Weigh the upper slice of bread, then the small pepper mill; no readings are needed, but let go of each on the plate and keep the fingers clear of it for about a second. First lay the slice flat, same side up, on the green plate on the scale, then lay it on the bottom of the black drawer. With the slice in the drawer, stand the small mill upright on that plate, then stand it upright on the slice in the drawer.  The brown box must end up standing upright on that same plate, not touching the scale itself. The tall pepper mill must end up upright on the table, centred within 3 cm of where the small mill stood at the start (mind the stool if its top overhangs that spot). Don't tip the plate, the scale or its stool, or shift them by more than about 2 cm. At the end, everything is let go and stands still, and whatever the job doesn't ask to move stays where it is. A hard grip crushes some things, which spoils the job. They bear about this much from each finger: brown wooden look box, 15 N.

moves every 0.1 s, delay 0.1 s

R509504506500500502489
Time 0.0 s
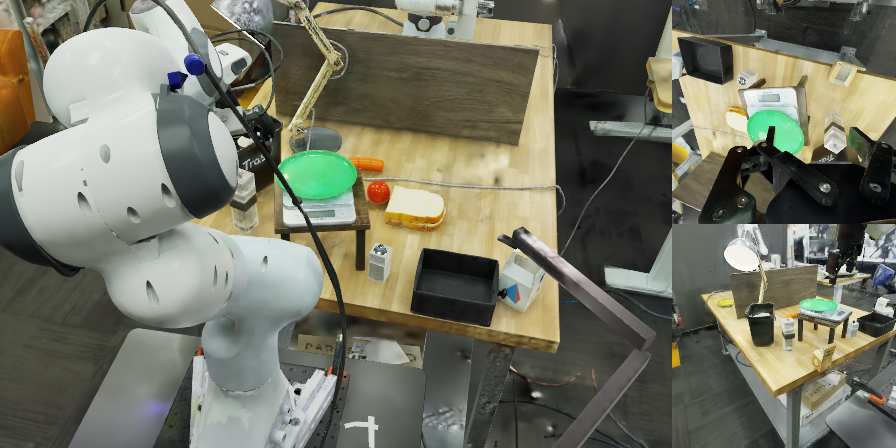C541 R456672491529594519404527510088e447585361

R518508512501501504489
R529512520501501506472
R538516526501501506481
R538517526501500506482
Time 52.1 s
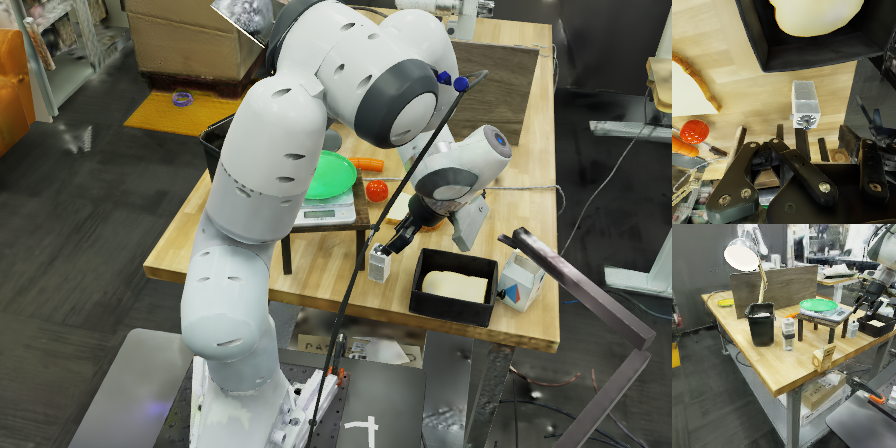C541 R525727494456587522456500410070e501586415

R489523505
R489522505
R490518503
R493513501
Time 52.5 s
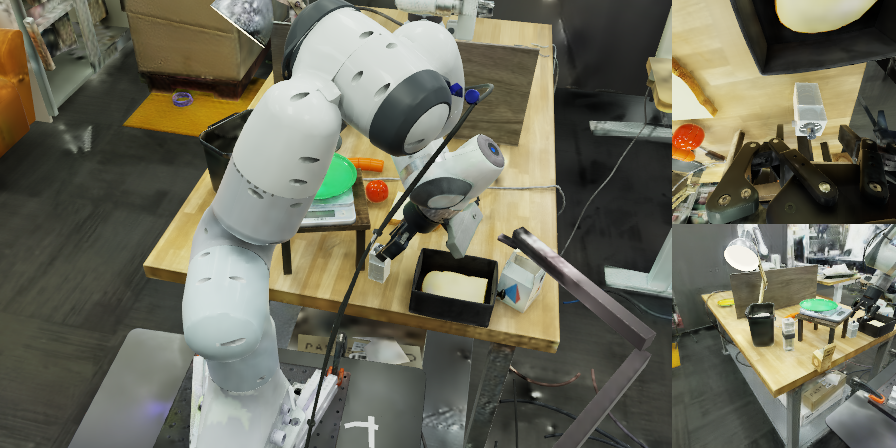C541 R523733496455586522456500410070e505589417

R495510500
R495509500
R495509500
R494510500
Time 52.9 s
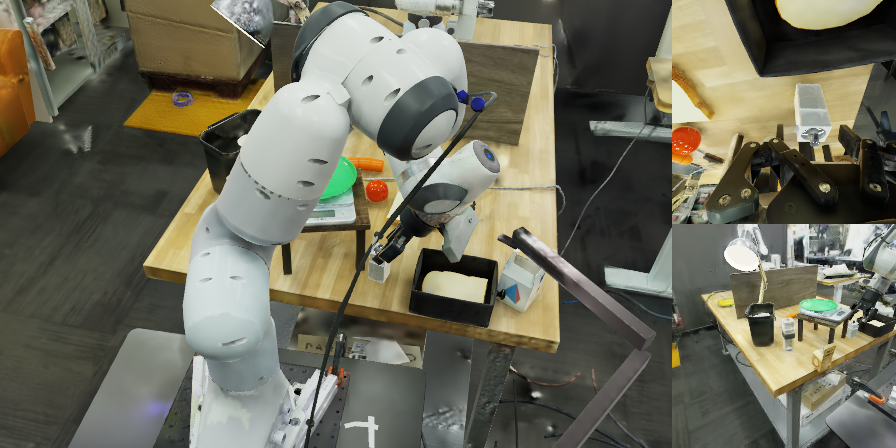C541 R521736496454586522456500410070e508591418

R494510500
R495508499
R496505498
R498503497500500499460
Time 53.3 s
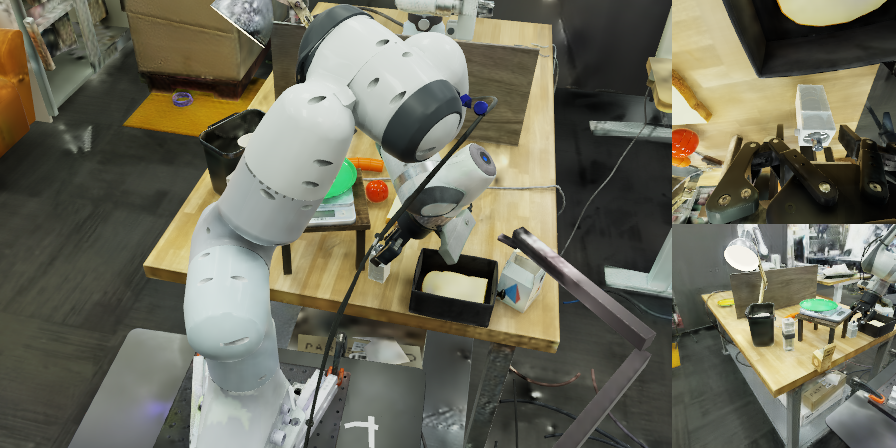C541 R520738497454586522456500410070e509592418

R498502497500500499460
R498501497500500499460
R498501497500500499462
R498501497500500499471
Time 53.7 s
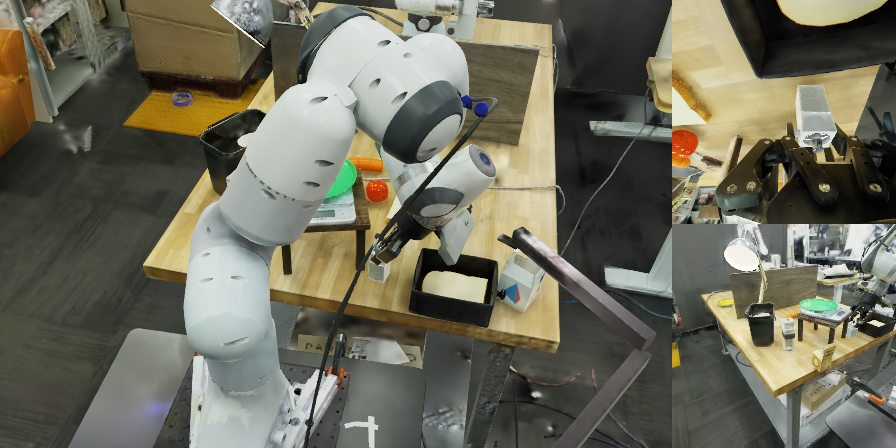C541 R520739497454586522456500410043e509593418

R498501497500500499481
R498501497500500499481
R498501497500500499481
R498501497
R498501497
R498501497
R498501497
R498501498
R498501498
R498501497
R498501497
R498501497
R498501498
R498501498
R498501497
R498501497
R498501498
R498501498
R498501497
R502495494
R506490491
R512475486
R518460482
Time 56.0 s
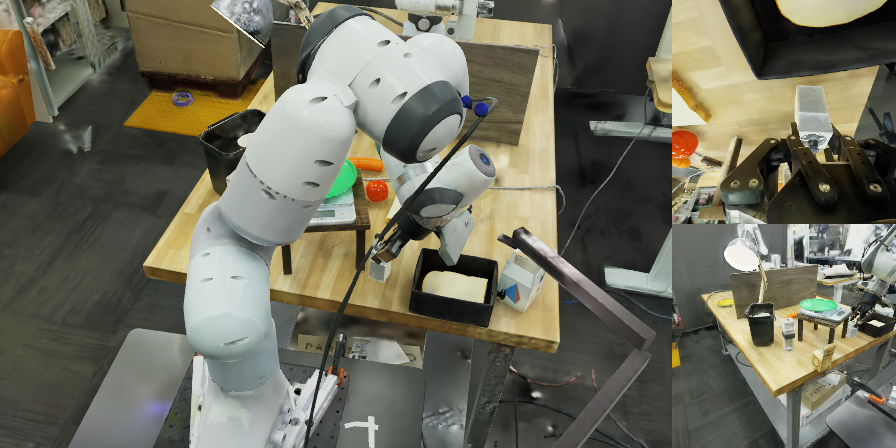C541 R520739497455586522456500410038e509593418

R517443484
R513431488
R508424494
R504422497
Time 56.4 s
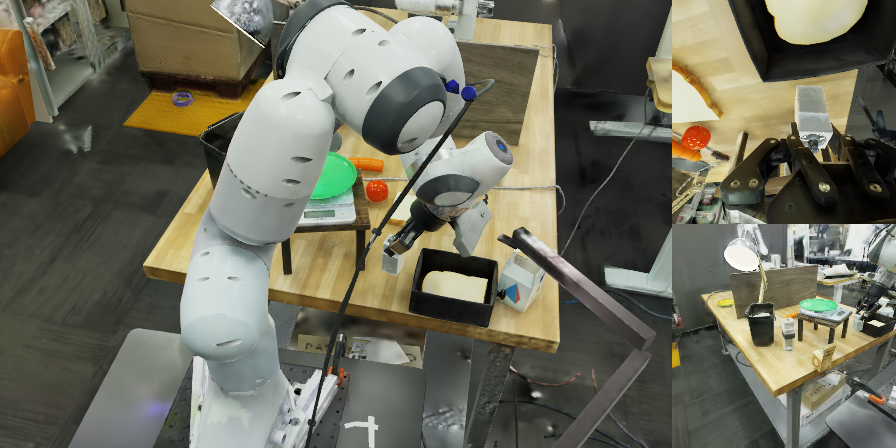C541 R527730494456587523454500411038e503588415

R498423501
R493425504
R482430510
R473435516
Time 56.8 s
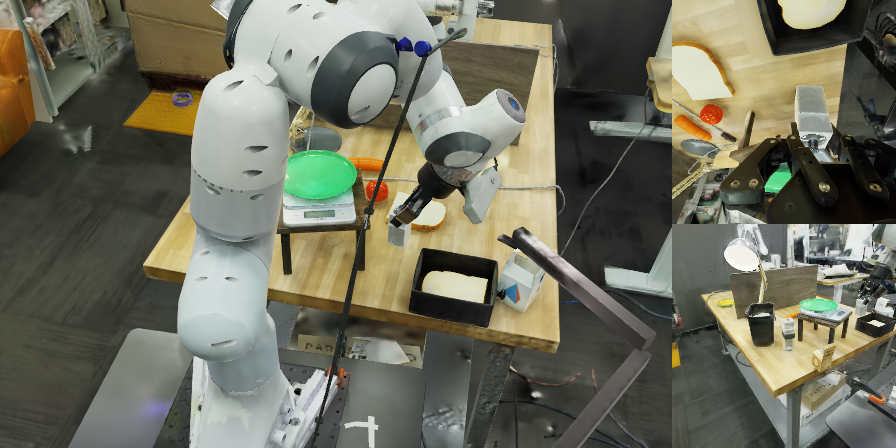C541 R528708495456587522455500411038e487580414

R464443522
R458449526
R456458528
R456464528
